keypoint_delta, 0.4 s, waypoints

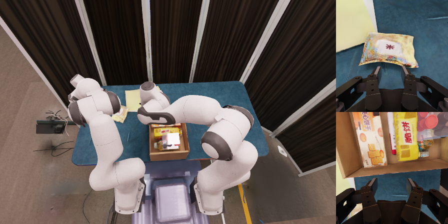R -97 987 576, -3 100 1, -4 1 -100, 55. L -425 1121 748, 47 88 -10, -20 -1 -98, 38. Camera 1198, 2 84 54, 100 -2 0

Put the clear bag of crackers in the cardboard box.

R415506573501500481494500517 L497502503501500496503499505
